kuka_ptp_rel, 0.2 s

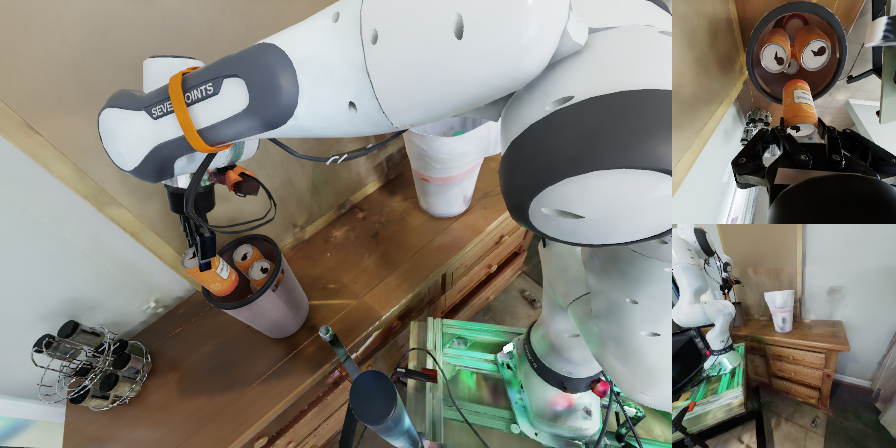R joints 103 9 -22 -96 32 115 -73, 672 7 349, 30 40 -87, -81 59 0, 57. Camera 229 228 725, 34 -60 -73, -94 -21 -27

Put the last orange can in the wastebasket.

PTP_REL {A1 -0.40, A2 1.26, A3 0.55, A4 -3.35, A5 2.15, A6 2.97, A7 -4.93}
GRIP(16.3)
